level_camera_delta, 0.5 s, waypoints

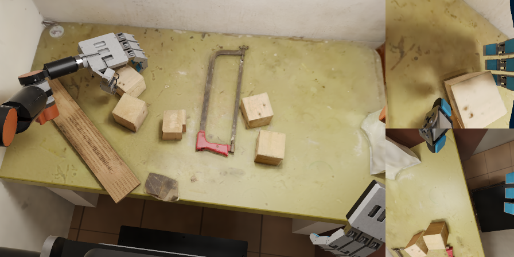R 450 1015 156, 7 84 55, 87 -32 38, 141, tips -102 -34 150, -164 -200 127, -134 -219 125, -105 -236 123. L -240 1106 591, -23 97 0, 46 11 88, 94, tips -102 49 144, -129 162 144, -100 177 142, -67 185 140. Camera 1167, 0 93 36, 100 0 0

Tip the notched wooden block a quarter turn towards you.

R500500500500500500501m500500500r500499500 L501504502500500500502i500500500
